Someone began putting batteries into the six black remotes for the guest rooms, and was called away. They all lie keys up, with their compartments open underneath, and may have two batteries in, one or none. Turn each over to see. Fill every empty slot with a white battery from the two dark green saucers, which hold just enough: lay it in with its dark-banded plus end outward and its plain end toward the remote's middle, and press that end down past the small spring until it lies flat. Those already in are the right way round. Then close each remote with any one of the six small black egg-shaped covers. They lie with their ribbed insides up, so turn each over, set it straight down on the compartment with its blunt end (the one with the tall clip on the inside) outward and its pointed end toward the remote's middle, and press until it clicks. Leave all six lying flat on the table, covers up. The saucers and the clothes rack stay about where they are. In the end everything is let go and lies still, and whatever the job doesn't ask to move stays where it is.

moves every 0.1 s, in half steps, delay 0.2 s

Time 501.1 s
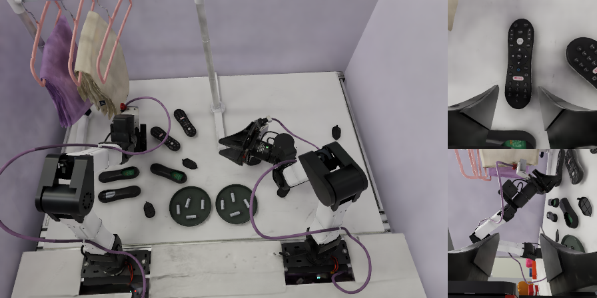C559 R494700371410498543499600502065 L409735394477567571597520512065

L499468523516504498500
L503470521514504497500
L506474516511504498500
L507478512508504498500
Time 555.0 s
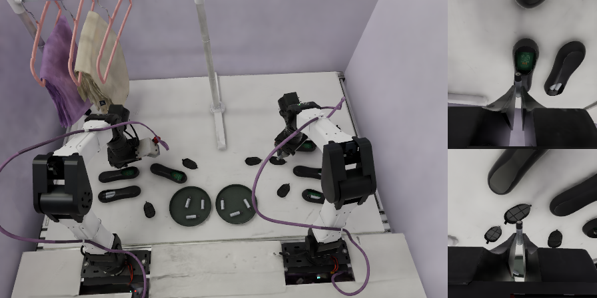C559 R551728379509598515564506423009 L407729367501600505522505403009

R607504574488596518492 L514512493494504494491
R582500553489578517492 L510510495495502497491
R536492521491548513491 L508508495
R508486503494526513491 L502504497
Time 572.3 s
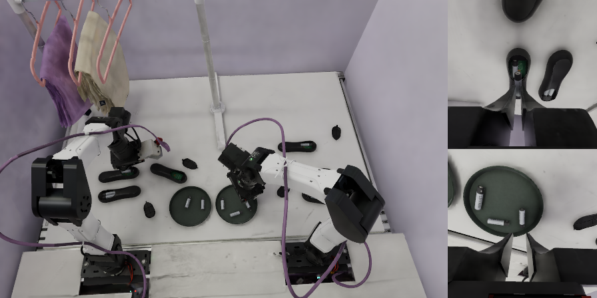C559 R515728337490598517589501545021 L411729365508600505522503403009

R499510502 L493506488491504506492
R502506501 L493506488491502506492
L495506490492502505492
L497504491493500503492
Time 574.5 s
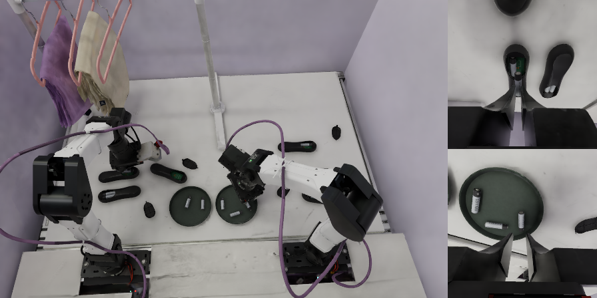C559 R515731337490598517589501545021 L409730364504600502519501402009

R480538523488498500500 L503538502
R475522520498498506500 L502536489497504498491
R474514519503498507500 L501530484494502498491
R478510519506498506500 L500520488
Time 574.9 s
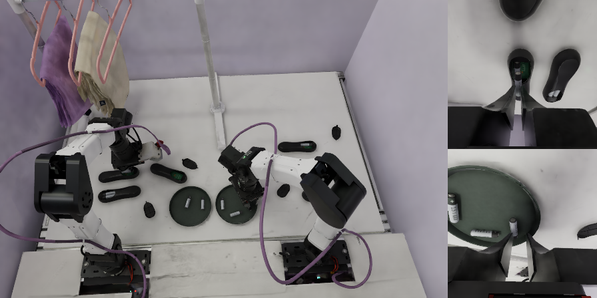C559 R518738337498600505590499544021 L409733366505600503519503402009

R483502515506498506500 L502516489
R483496515506498506500 L501514491
R484494514506500506500 L501512491
R484494514506500506500 L501512491
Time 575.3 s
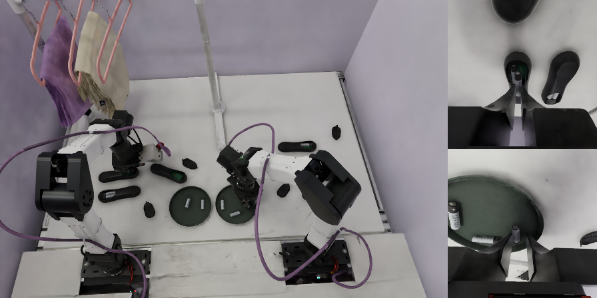C559 R517741337498600505589500545021 L409734365504600502519501402009

R484494514506500506500 L501512491
R485494512506500506500 L501510491
R485494512506500506500 L501506496
R485494512506500506500
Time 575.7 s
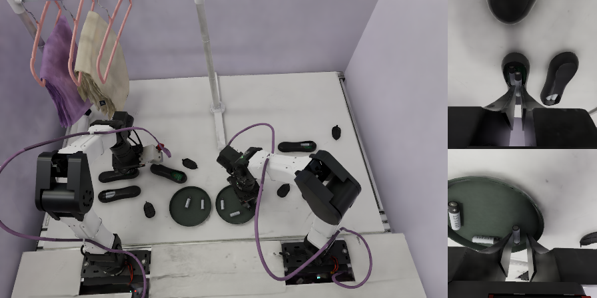C559 R517741338498600505589500545021 L409735364505600501519500402009

R485494512506500506500
R486494510504500505500
R489494510504500505500
R494496506
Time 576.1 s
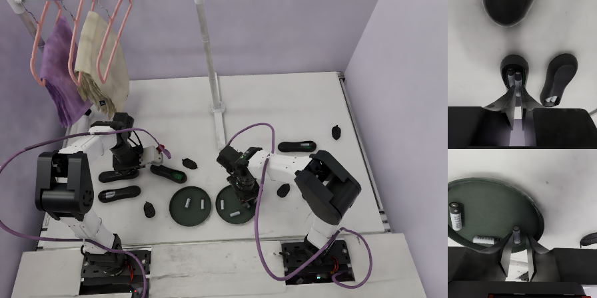C559 R516741338497600506589500545021 L410736364505600501518500402009

R501496498
R506496494
R506496494
R506496494
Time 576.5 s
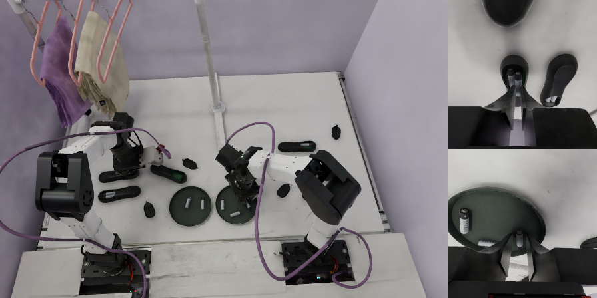C559 R514740340494599508589502545021 L410736364505600501518500402009

R506496494
R507498493
R506498494
R503498495
R502500497
hold
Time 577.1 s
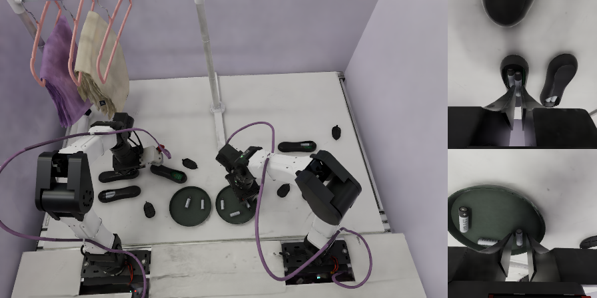C559 R515740339495600508589501545021 L410736364505600501518500402009

hold
hold
R500502500500500500478 L500498500502500501514
R500500500500500500478 L500498500502500501505
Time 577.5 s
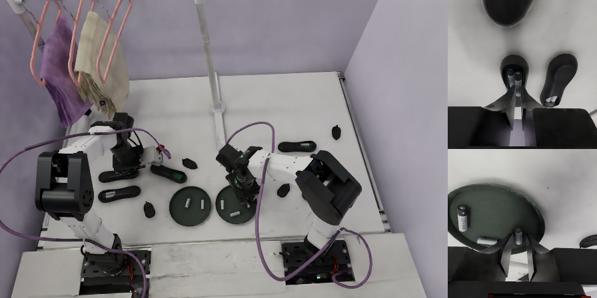C559 R515740339495600507589501545021 L410736364505600501518500402009

R500500500500500500487
R500500500500500500492 L498496503
R500500500500500500492 L499496504
R500500500500500500492 L499496504
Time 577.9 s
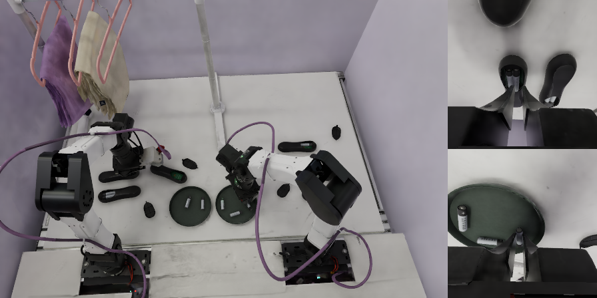C559 R515740339495600507589501545009 L410736363505600500518499402014

L499498504
hold
hold
R502482501
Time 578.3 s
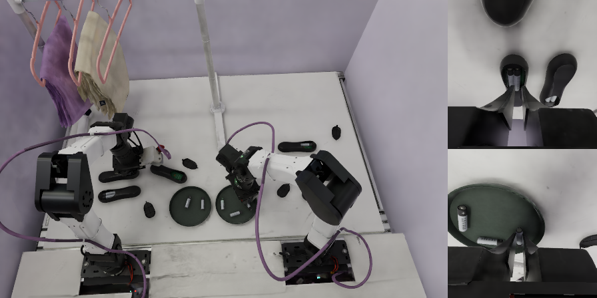C559 R515740339495600507589501545009 L410736364505600501518500402013

R503464502500498500491
R528442530496482502491
R557430556493466503491
R599438590490442505492
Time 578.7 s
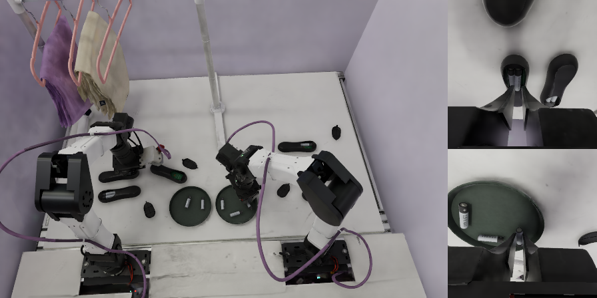C559 R515737339495600507589501546009 L410736364505600502518501402013

R626454603488422507492
R638472606489406510492
R637486608491396513491
R631504607497390519492
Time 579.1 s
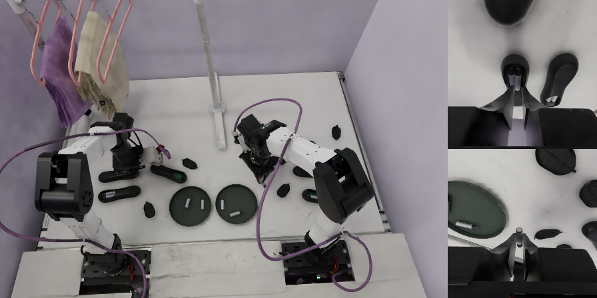C559 R529726356490599506580505560009 L410736364505600502518501402013

R627516609501388524492
R624524609510390528492
R620530613516390530492
R590532592519404526492
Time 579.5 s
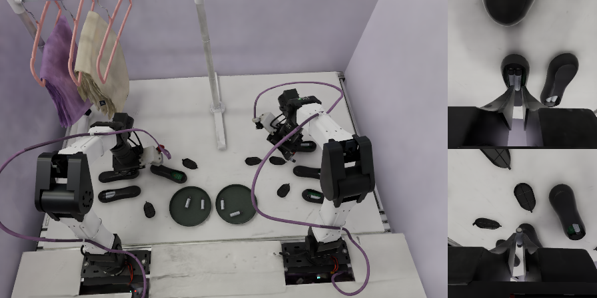C559 R553724376481598502548507587009 L410736364505600502518501402013

R564532570518420524491
R521524533511442519491
R497516512505462515491
R483514501500478512491
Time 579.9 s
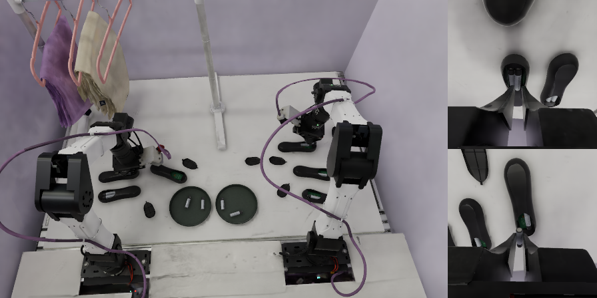C559 R571727391473596503512500599009 L410736364505600502518501402013

R483514496496488509491
R486514496495492508491
R487514494495496508491
R489514495493498507491
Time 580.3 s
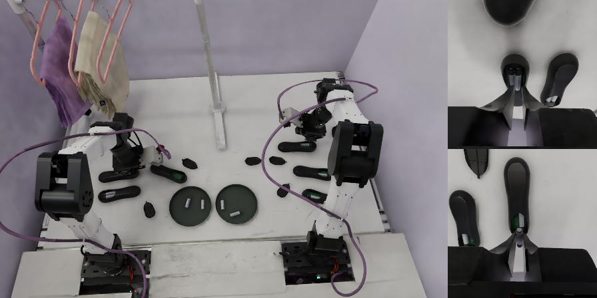C559 R571727393470595503500497600009 L410736364505600502518501402013

R492512495494500506491
R496506495
hold
hold
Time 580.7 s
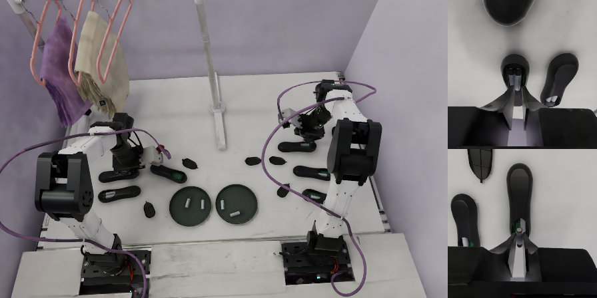C559 R570729392467594500498500600009 L410736364505600502518501402013

hold
hold
R502508508506500499491 L500500500500500500493
R503520514511500498491 L501500503500500500493
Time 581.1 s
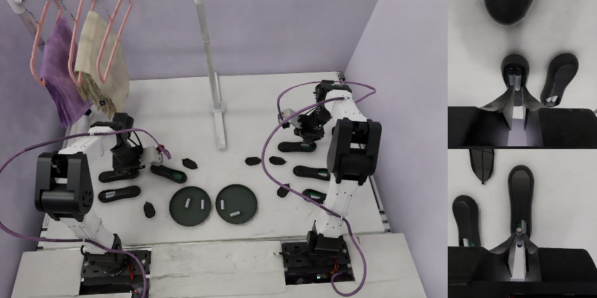C559 R569729392466594499498500600009 L410736364505600502518501402013

R502528508508500498491 L499508504
R499536497503500499491 L499518504
R501528491 L500532500
R500524488498500499491 L499548494496500499500
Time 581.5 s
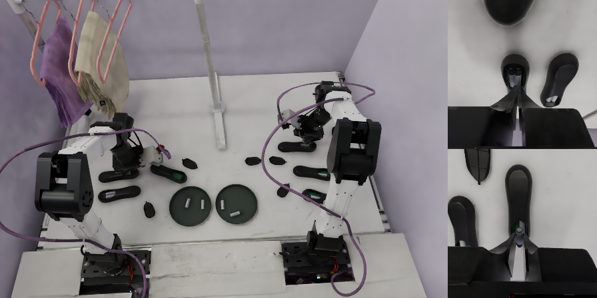C559 R569731393466594500498499600009 L410736364505600502518501402003

R499520490 L498562470486500500500
R500516493 L498574451477500502500
R500516493 L498580441471502500500
R500516493 L497582431467500500500
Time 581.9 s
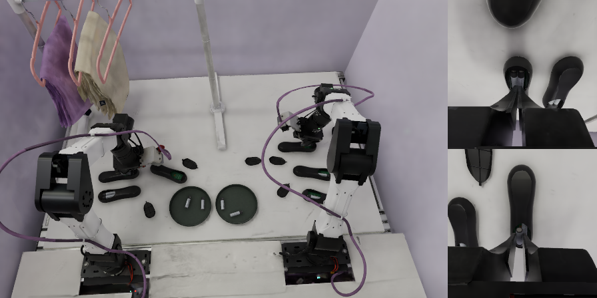C559 R569733392466594500498500600009 L409738365504600504518503402003

R500516493 L497580431468500498500
R501512496 L499578435469500496500
R502504501 L500572438472500496500
L500572438472500496500
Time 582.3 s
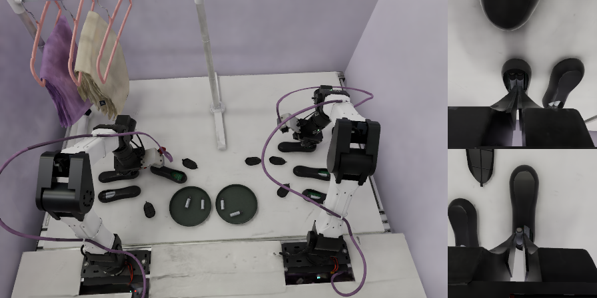C559 R569734391466594499498500600009 L409738365502600504517503401003

L500572438472500496500
L500572438470500495500
L500572438470500495500
L500572438470500495500
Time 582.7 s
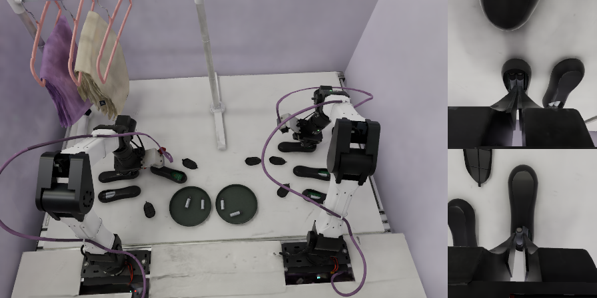C559 R569735391466594500498500600009 L409738365502600504517504401003

R501500498498500499514 L502552453477500495500
R501500498498500499505 L502532468483500494500
L503496485490500493500
L504464498494500494500
L518442495497492493500
L532420492499484494500
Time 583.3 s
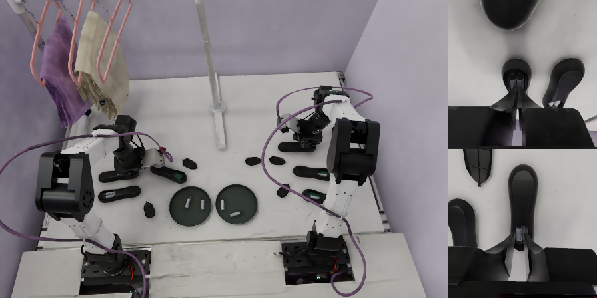C559 R569735391467594500498500600014 L409738364502600504517503401003

L572426466503458495500
L611436439503438495500
L640458420504416493500
L646474411504400493500
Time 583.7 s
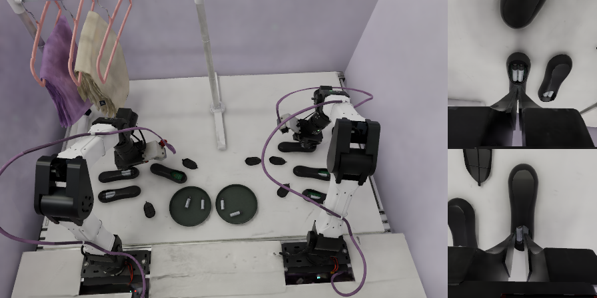C559 R570735391467594500498500600014 L415729364503600506525505403003

L639496407504388491500
L638512406505382489500
L636524412505382484500
L640530424510380480500
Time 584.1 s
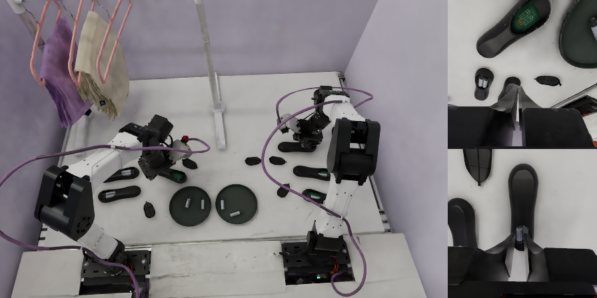C559 R570735391467594500498500600014 L440725352504599510558506419003

L618528448513396480500
L596526467512412482500
L556518491509438487500
L527512506507458493500
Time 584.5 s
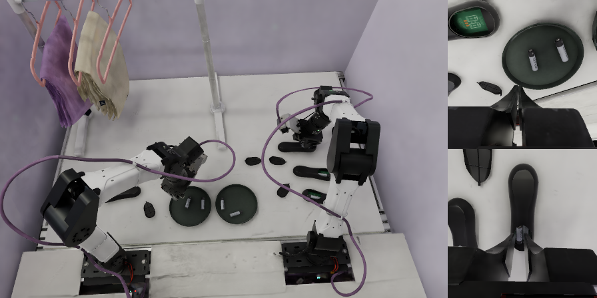C559 R570735391467594500498500600014 L460729337504599514588502453003

L510512511504476498500
L502512508504486501500
L500512507503494502500
L497512508
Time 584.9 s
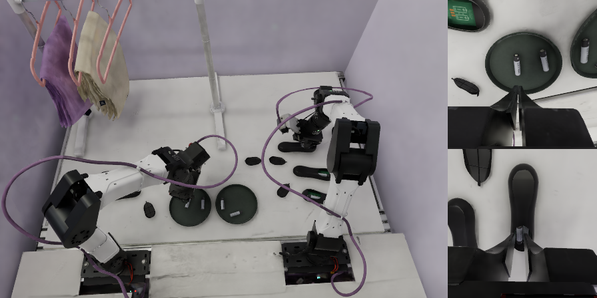C559 R570735391467594500498500600014 L466729336506598517596499472003

L497510505
L498508503
L497504501
hold
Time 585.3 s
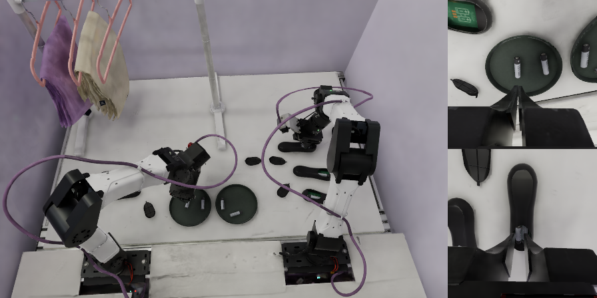C559 R570735392467594500498499600014 L466730337506598519597499475003

hold
hold
hold
R500502500500500500493 L511508517514500493519
R500506500500500500493 L520518535530498486519
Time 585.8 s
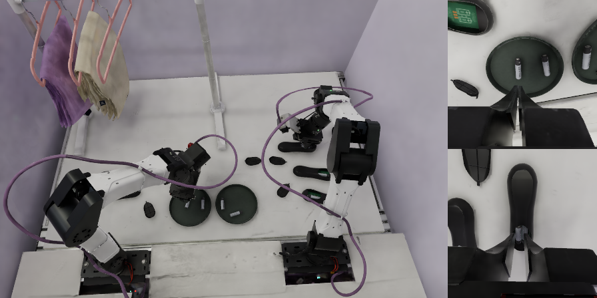C559 R570735392467594500498499600014 L465731337505598519597500475003

R500518500500500500495 L517532525528498487513
R500532500 L515532517522500488500
R500548488496500499500 L512520510514500490500
R497562475490500501500 L507514504508498495500
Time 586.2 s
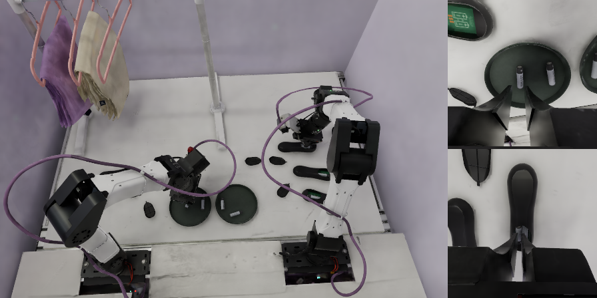C559 R570735391467594499498500600004 L465737337505597524597502474022

R496580455483500501500 L507504504505498496500
R495594435475500503500 L508498505505498496500
R494598425470500502500 L506496506
R493606415465500503500 L505496503
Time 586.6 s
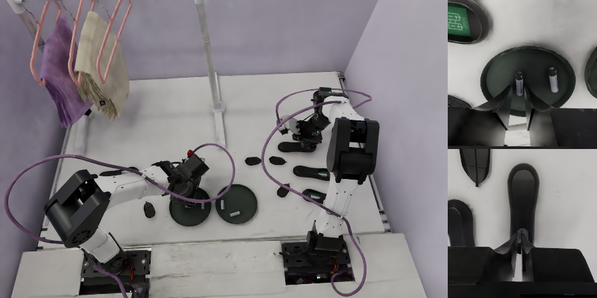C559 R570737391467594500498500600004 L465740337506596527597501474022

R491604418465500503500 L505496503
R494602417465500503500 L505496503
R493596419465500503500 L505496503
R493598419465500503500 L503496502
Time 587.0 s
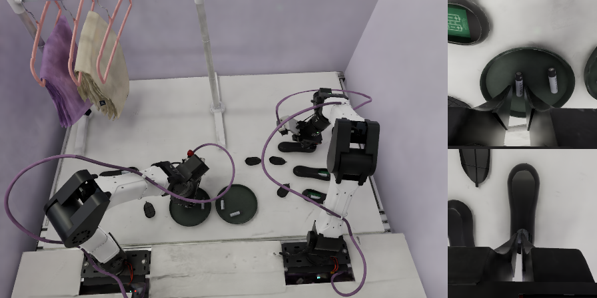C559 R570737391467594501498499600004 L465741338506596527597501475022

R493596419465500503500 L503496502
R493596419465500503500 L502496501
R493596419465500503500 L502496501
R493596419465500503500 L502496501
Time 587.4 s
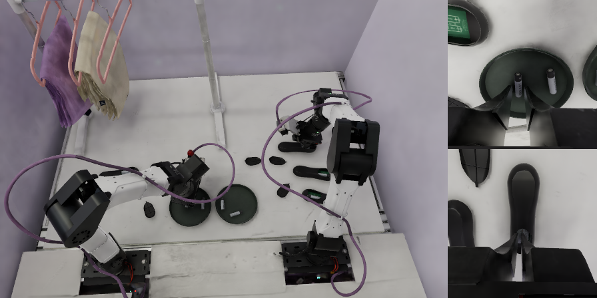C559 R570737391467594501498499600004 L465741338507596528597500475022

R493596419465500503500 L500496500
R493596419465500503500 L500496500
R493596419465500503500
R493596419465500503500
R493596419465500503500
R493596419465500503500
R495566442475500503500 L498500499500502500478
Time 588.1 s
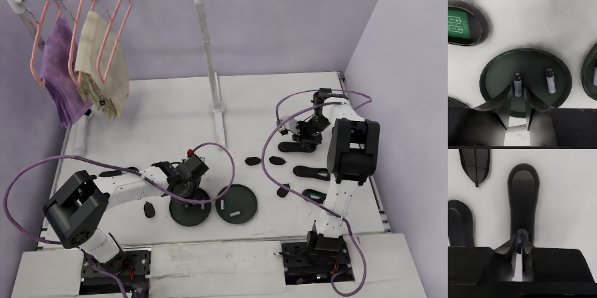C559 R570737391467594501498499600004 L465740338507595529597500475022

R497536465483500501500 L500500500500500500478
R498496484492500502500 L500500500500500500488
R499462504498500499500 L500500500500500500491
R501442503 L500484500499502502491
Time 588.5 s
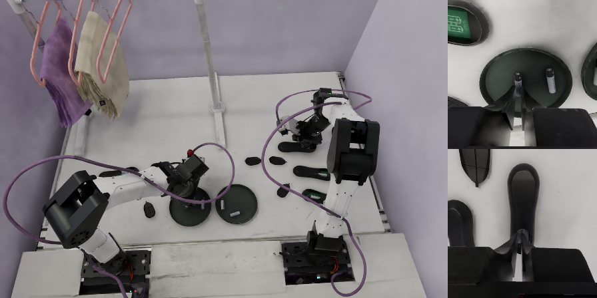C559 R570737391467594501498499600004 L465740338507595529597500475009

R501424503 L499470502499502502491
R502444494 L493448515497526508491
R499466483 L492430531495550516491
R499478483 L483434556491596525492
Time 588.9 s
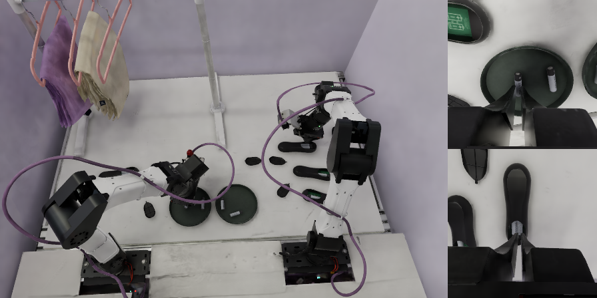C559 R570730393467594501498499600004 L465739338507596528597501474009

R499480490 L468452568483632537492
R501480496 L452486567478660545492
R502480497 L445506562472678546492
R501482498 L445512559471686538491
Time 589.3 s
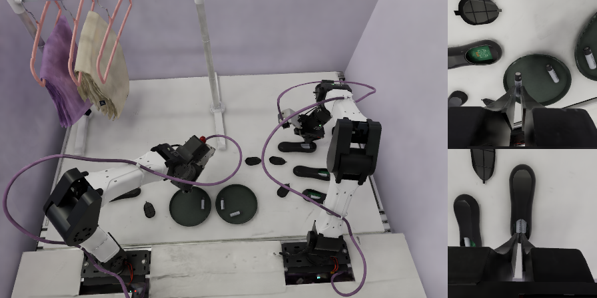C559 R570729392467594498498502600004 L465728348509596527580510440009

R501484498 L448508569470694528491
R501494498 L459510564472674518491
R499502497 L467514555474656511491
R499508497 L480514535477614506491
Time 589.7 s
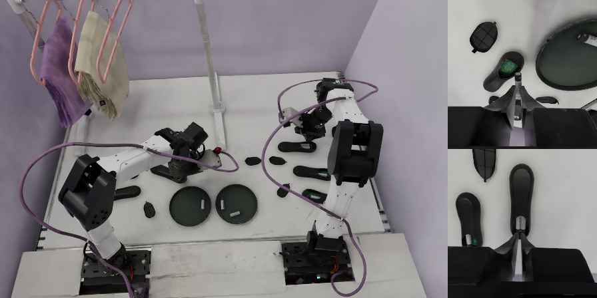C559 R570726392467595500498499600004 L458729357505599515528513405009

R499508497 L494512513480576501491
R499508497 L506508499484542499491
R499508497 L510506492487524498492
R499508497 L507506493487514498492
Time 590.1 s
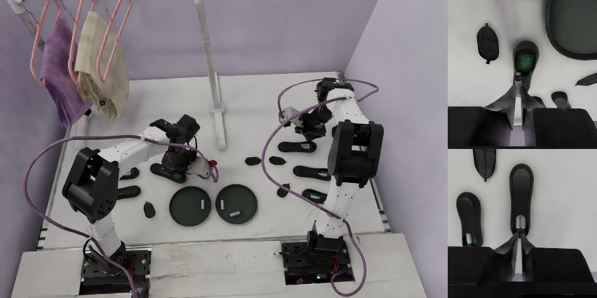C559 R570726392467595501498499600004 L452729365504600505469506405009

R501508498 L507508490487508498492
R499508497 L505508492489504498491
R499508497 L501506491493500500491
R499508497 L499502494
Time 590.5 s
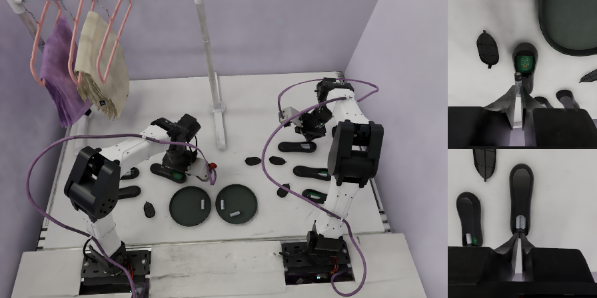C559 R570726392467595501498499600004 L454730365505600501462503408009

R501508498
R501506498
R500506500
R500506500
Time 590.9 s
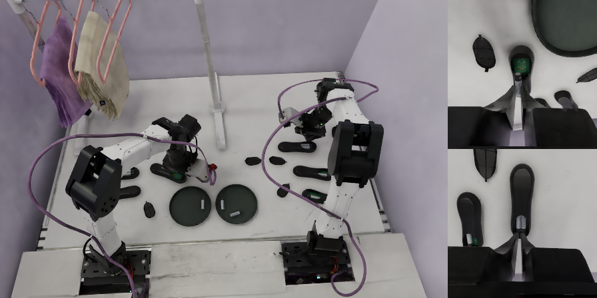C559 R570726392467595500498499600004 L454730364505600499461501408009

R498504499
hold
hold
hold
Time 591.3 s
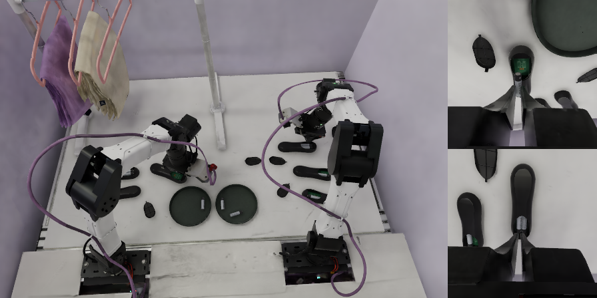C559 R570727391467595500498500600004 L454730364505600498461500408009

hold
L505510508504498498491
L509520515508498495491
L508528510507498497491
L503536502503498499491
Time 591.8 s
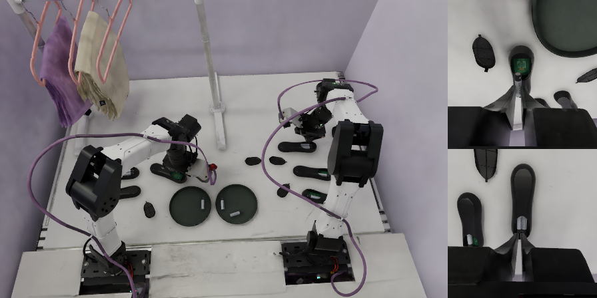C559 R570727391467595500498500600004 L454730364505600499462501408009

L495534490499498502491
L491530485495498504491
L493522486
L495516490
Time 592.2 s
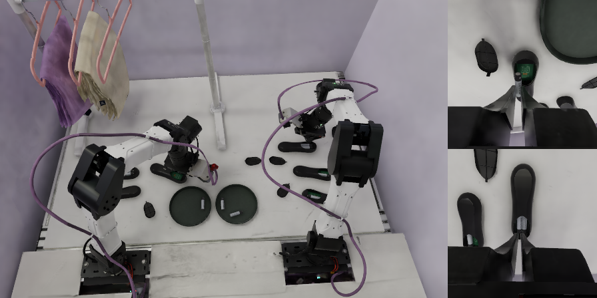C559 R570727391467595500498500600004 L454733365506600500463502407009

L497514491
L497514491
L495514492
L495512492
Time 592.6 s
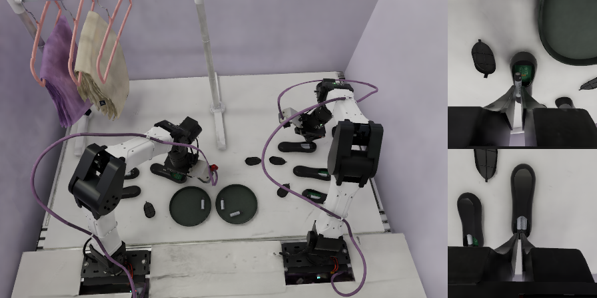C559 R570727391467595500498500600004 L454734364505600499464501407009

L498506496
hold
hold
hold
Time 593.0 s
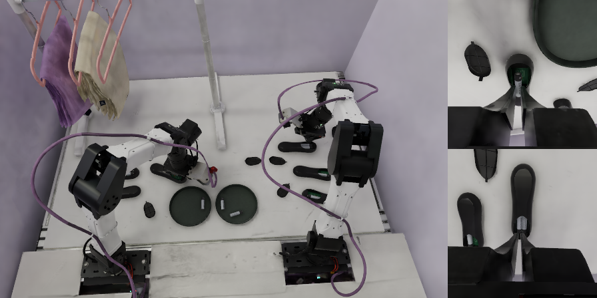C559 R570727391467595500498500600004 L453736363504600498464500407009

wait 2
L500498500500502500514
L500498500500502500505
hold
L500500500500500500495
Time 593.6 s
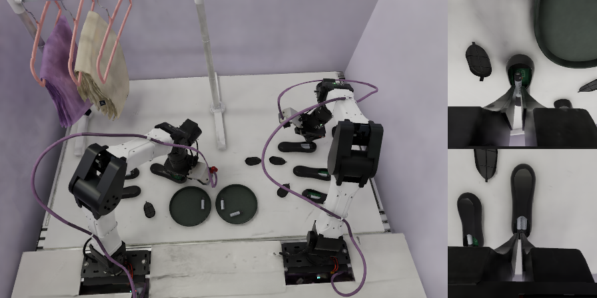C559 R570727391467595500498500600004 L454736363505600498464500407014

hold
hold
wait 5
R484498485500498500518 L500502500500500500493
R469494470500496500518 L500506500500500500493
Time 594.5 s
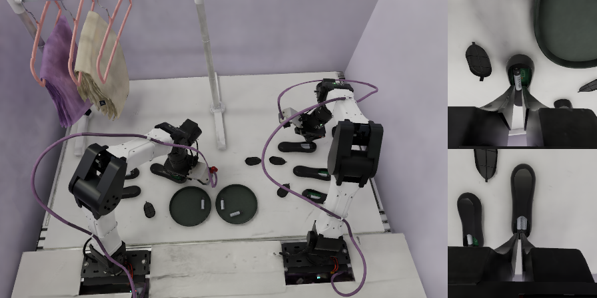C559 R570727391467595500498500600004 L454736363505600498464500407014

R433486435502492497513 L500518500
R404470414506486494500 L500528500
R385458402510484492500 L495542492496500502500
R382458402513486492500 L491554485492500505500
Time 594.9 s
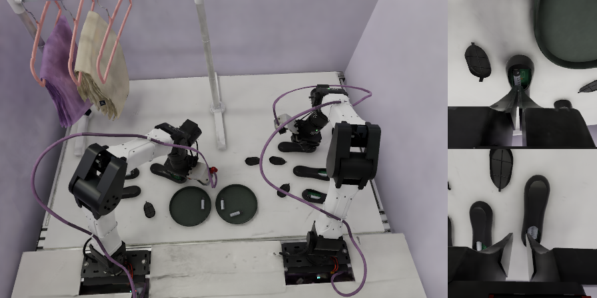C559 R566729386467594495497504600021 L454736363505600498464500407003

R386476400510490492500 L481568471486500507500
R388490397507492493500 L472572455481500511500
R388500397505494492500 L467582445475500513500
R387504398505496492500 L462588437470498514500
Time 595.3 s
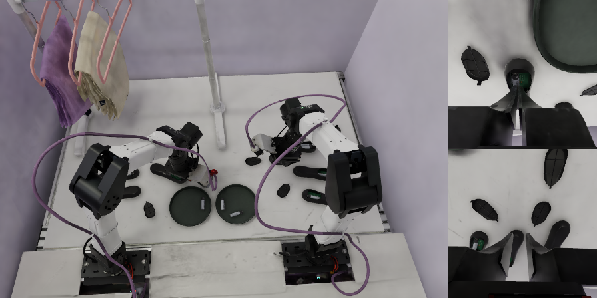C559 R544724365472596493483502598021 L453738363503600500463501407003

R386510400507498493500 L464586438468498513500
R386516400507500493500 L465584439468496513500
R388522401509500494500 L467578440469496511500
R387524405508502495500 L467578440469496511500
